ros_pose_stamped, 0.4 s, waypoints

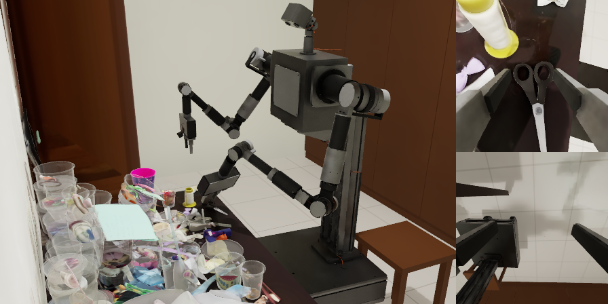R 390 -428 91, -2 0 -100, -2 -100 0, 82. L 439 43 41, 17 -55 -82, -96 -30 0, 47. Camera 956 1674 864, -32 -88 -34, -94 34 0
right_pose: {position: {x: 0.3895, y: -0.4278, z: 0.0913}, orientation: {x: -1.000, y: 0.008, z: 0.009, w: 0.002}}
right_gripper: {position: 0.0818}
left_pose: {position: {x: 0.4389, y: 0.0426, z: 0.0410}, orientation: {x: 0.768, y: -0.565, z: 0.241, w: 0.180}}
left_gripper: {position: 0.0474}

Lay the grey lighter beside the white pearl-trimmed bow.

right_pose: {position: {x: 0.3879, y: -0.4293, z: 0.0903}, orientation: {x: -1.000, y: 0.008, z: 0.010, w: 0.002}}
left_pose: {position: {x: 0.4446, y: 0.0582, z: 0.0641}, orientation: {x: 0.769, y: -0.563, z: 0.244, w: 0.179}}
left_gripper: {position: 0.0820}
